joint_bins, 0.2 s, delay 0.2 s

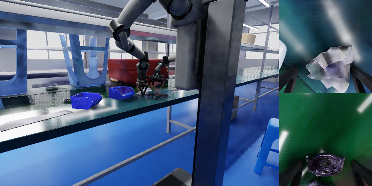R joints -22 34 -16 -76 -62 -30 -75, 515 -301 12, 6 -8 -99, 81 58 0, 71. L joints -47 21 -83 -94 -26 39 -62, 374 -8 12, 0 0 -100, -86 51 0, 79. Camera -455 676 237, 76 -61 -21, -62 -78 0

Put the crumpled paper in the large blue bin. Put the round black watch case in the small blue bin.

128 128 128 128 128 128 129 179 128 128 129 128 129 127 128 202
